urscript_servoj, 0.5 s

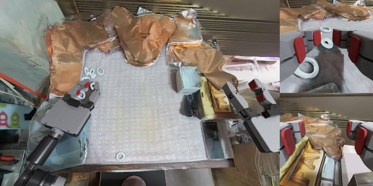R joints -132 45 -96 109 -112 -23 -31, 544 -459 148, 98 11 -19, 11 -99 -3, 106. L joints -76 -107 110 -83 45 5 -23, 615 197 26, 90 -31 -31, -34 -94 -5, 26. Camera 329 0 623, 36 -6 -93, -4 -100 5
servoj([-2.2998, 0.7830, -1.6769, 1.9037, -1.9532, -0.4077, -0.5474]) # right
rq_move(0) # right
servoj([-1.3256, -1.8746, 1.9196, -1.4506, 0.7815, 0.0829, -0.4055]) # left
rq_move(194) # left

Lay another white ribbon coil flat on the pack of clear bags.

servoj([-2.3070, 0.7640, -1.6637, 1.9080, -1.9463, -0.4019, -0.5282]) # right
rq_move(1) # right
servoj([-1.3073, -1.7671, 2.0762, -1.6475, 0.7514, 0.2824, -0.4726]) # left
